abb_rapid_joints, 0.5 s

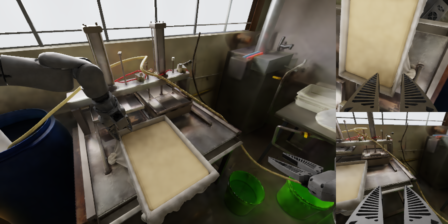R joints -105 -6 55 -145 28 -32 45, 360 -396 269, 87 23 -43, 26 -97 0, 59. L joints -71 68 131 -121 3 5 -61, 515 232 249, 24 -7 -97, -67 71 -22, 59. Base. Camera 53 25 712, 81 0 -59, 0 -100 0
T_ROB_R: MoveAbsJ [-104.7,-6.5,55.0,-144.9,28.5,-32.3,44.8], vmax, fine, tool0;
T_ROB_R: g_MoveTo 58.7;
T_ROB_L: MoveAbsJ [-70.7,68.1,131.2,-121.3,2.6,5.4,-61.4], vmax, fine, tool0;
T_ROB_L: g_MoveTo 58.9;
Set_base [0.0,0.0,0.0];

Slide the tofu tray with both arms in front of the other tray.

T_ROB_R: g_MoveTo 60.3;
T_ROB_L: MoveAbsJ [-68.4,67.2,138.0,-127.8,3.2,-4.4,-59.8], vmax, fine, tool0;
T_ROB_L: g_MoveTo 59.9;
Set_base [0.0,-0.1,0.0];
